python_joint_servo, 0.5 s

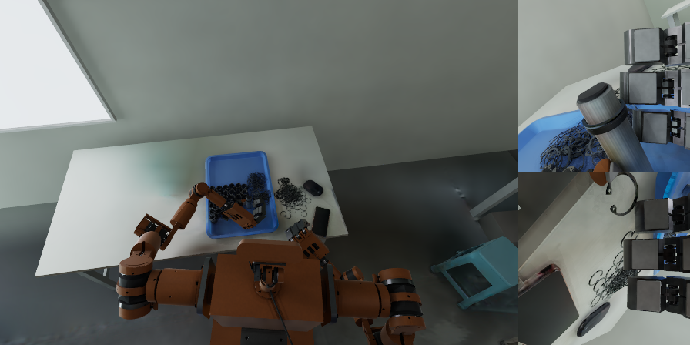R joints 85 -78 -98 -71 -34 -69 9, 362 -149 35, 54 -3 -84, -84 9 -54, 32, tips -132 -55 130, -138 -97 125, -108 -119 125, -86 -144 112. L joints -127 -76 -57 54 -86 -90 6, 540 106 66, 98 -18 -11, -15 -97 20, 25, tips -135 63 126, -131 103 123, -96 118 121, -72 142 109. Camera -166 12 1399, 56 4 -83, 6 -100 0
right.servo_j([1.479, -1.364, -1.713, -1.242, -0.597, -1.200, 0.165])
right.gripper.move(0.032)
right.move_thumb(-0.132, -0.055, 0.130)
right.move_index(-0.138, -0.097, 0.125)
right.move_middle(-0.108, -0.119, 0.125)
right.move_ring(-0.086, -0.144, 0.112)
left.servo_j([-2.224, -1.331, -0.993, 0.937, -1.494, -1.566, 0.101])
left.gripper.move(0.025)
left.move_thumb(-0.135, 0.063, 0.126)
left.move_index(-0.131, 0.103, 0.123)
left.move_middle(-0.096, 0.118, 0.121)
left.move_ring(-0.072, 0.142, 0.109)

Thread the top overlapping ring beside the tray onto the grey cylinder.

right.servo_j([1.528, -1.366, -1.717, -1.297, -0.626, -1.114, 0.236])
right.gripper.move(0.031)
right.move_thumb(-0.133, -0.054, 0.130)
right.move_middle(-0.109, -0.120, 0.125)
right.move_ring(-0.086, -0.145, 0.113)
left.gripper.move(0.024)
left.move_thumb(-0.134, 0.062, 0.126)
left.move_index(-0.131, 0.103, 0.124)
